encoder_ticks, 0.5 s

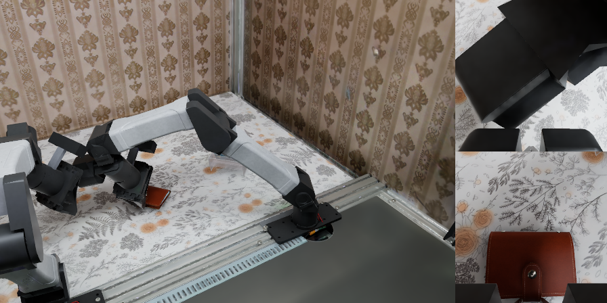R joints 63 140 121 -85 33 114, 243 52 24, 39 -43 -81, -72 -69 2, 18. L joints -9 57 43 -51 31 47, 191 217 109, 29 -57 -77, -89 -46 1, 0. Camera -630 252 762, 74 -39 -55, -47 -88 0
2769,3642,3421,1077,2420,3343,18,1951,2696,2539,1472,2402,2577,0

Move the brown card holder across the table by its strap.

2769,3642,3421,1077,2423,3344,41,1951,2696,2539,1472,2402,2577,0
